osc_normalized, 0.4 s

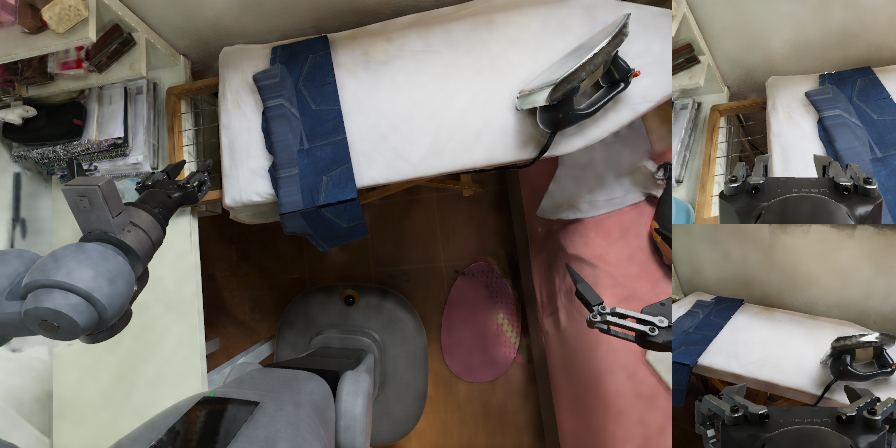R 304 -437 276, 74 34 -58, 42 -91 0, 103. L 440 160 213, 66 7 -75, 0 -100 -9, 47. Camera 288 -195 748, 9 19 -98, 2 -98 -19

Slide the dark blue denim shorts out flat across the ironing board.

[0.000, 0.000, 0.000, 0.000, 0.000, 0.000, -1.00, 0.013, -0.507, -0.363, 0.070, 0.115, 0.243, 0.34]
